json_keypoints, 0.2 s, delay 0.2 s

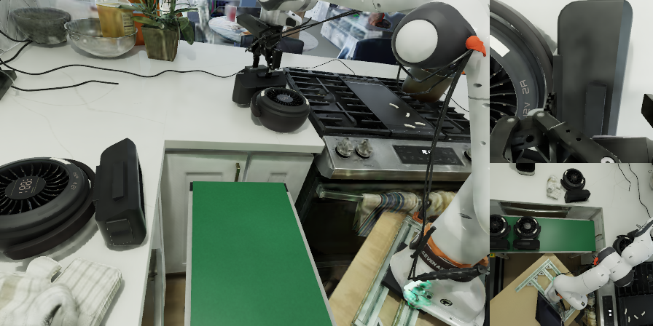R 718 -138 137, 3 0 -100, 95 -33 3, 86. Camera 180 637 486, 44 -64 -63, -74 -66 15
{"arm": {"points": [713.8, -137.3, 257.1, 667.9, -120.4, 135.4, 767.9, -154.8, 138.9]}}

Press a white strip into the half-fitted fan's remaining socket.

{"arm": {"points": [628.5, -200.0, 313.2, 604.4, -188.4, 193.3, 651.4, -212.8, 193.2]}}
